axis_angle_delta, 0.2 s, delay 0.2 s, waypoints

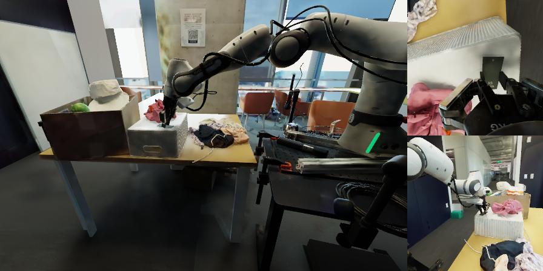R 865 -46 175, 30 -1 -95, 4 100 0, 37. Camera 423 711 482, 26 -88 -40, -96 -28 0

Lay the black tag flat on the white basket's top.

position: -0.1 -0.1 0.1; rotation: 0.05 1.00 0.05 0.9; gripper: 4.8
